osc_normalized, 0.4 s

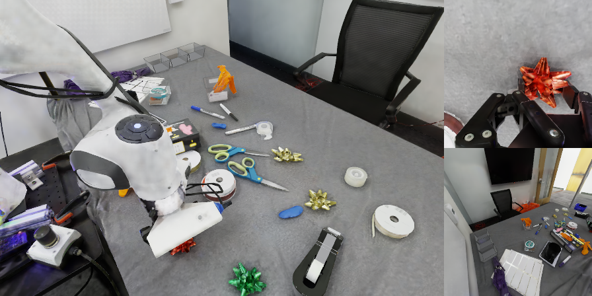R 349 -383 18, 1 0 -100, -100 9 -1, 54. Camera 283 -725 590, 39 64 -66, 82 -57 -7

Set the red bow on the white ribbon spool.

[0.146, 0.063, 0.302, 0.000, 0.000, 0.000, 0.67]
